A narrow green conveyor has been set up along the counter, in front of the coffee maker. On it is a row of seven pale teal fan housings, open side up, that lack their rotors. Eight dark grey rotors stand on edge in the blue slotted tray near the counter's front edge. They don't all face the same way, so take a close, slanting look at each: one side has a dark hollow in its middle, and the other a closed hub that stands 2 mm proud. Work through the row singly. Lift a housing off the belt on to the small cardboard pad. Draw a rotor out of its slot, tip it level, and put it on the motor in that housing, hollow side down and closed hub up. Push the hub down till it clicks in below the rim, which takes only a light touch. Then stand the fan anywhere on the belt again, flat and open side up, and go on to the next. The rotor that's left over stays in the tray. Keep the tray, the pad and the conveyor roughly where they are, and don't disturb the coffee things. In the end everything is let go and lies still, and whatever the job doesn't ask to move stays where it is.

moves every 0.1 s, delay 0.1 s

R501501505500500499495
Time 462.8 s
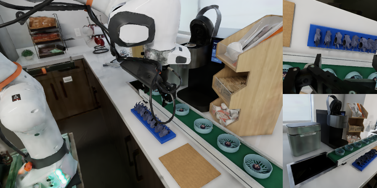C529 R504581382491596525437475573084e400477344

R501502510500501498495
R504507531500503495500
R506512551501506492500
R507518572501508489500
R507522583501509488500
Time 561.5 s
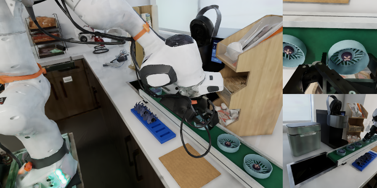C529 R548605375532594515455501589067e433480363

R472480473500527503490
R474491475500526503490
R475498472500532502490
R481499477500528501490
R481499475499533500490
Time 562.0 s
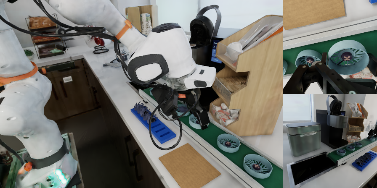C529 R541599367533594506485500599067e422477360

R484498478499529500490
R482498474499535500490
R484498476500531499490
R480498471499538500490
R483497475499531500490
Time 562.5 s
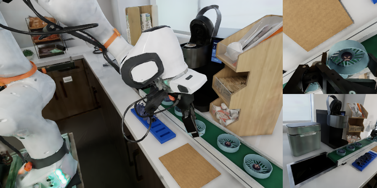C529 R536599359533594493525499597067e418476359

R478497467498540501490
R475503461498548501490
R473509455498556500490
R480526460498548499490
R488541467498538497490
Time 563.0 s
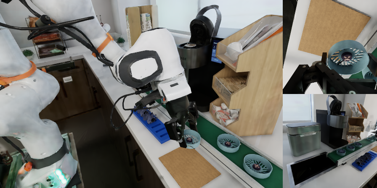C529 R528602348524594477572498569067e417476360

R495546478498523498490
R501546487499513499490
R504535494500506500490
R505524496500503501490
R506515496
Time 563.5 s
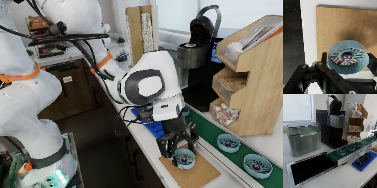C529 R523616342519594471587498549067e426477358

R506510496499501501490
R507507495
R507506495
R508504494
R508503494
